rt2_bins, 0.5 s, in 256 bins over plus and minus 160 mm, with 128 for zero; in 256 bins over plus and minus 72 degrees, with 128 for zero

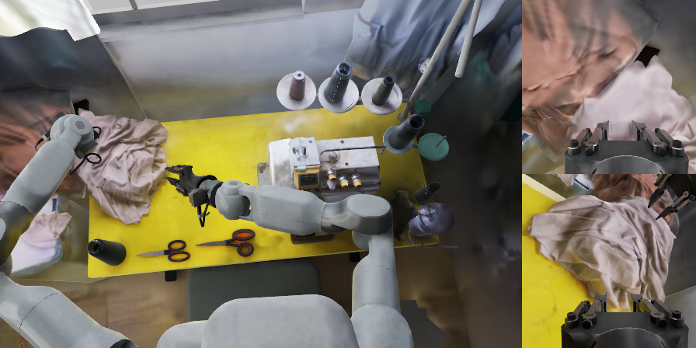R 520 246 79, 44 69 -57, 78 2 63, 32. L 615 492 119, 30 30 -90, 71 -71 0, 35. Camera 111 -22 1324, 30 -2 -95, -5 -100 0

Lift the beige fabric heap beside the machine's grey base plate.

0 128 128 128 128 128 128 165 128 129 125 128 128 129 255
